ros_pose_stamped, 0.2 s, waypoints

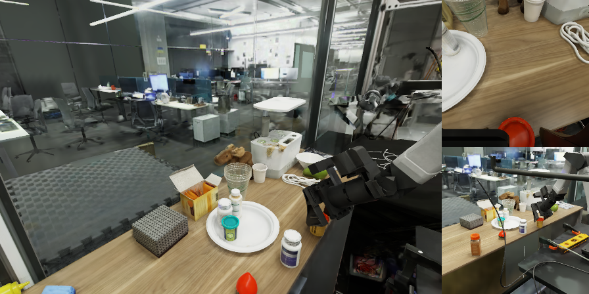R 429 -137 49, 69 -22 -69, -30 -95 0, 74. Camera 300 416 472, 63 -69 -36, -75 -66 -2
pose: {position: {x: 0.4291, y: -0.1365, z: 0.0491}, orientation: {x: 0.907, y: -0.141, z: 0.392, w: 0.061}}
gripper: {position: 0.0737}

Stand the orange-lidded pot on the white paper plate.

pose: {position: {x: 0.4290, y: -0.1366, z: 0.0490}, orientation: {x: 0.907, y: -0.141, z: 0.392, w: 0.062}}
gripper: {position: 0.0716}
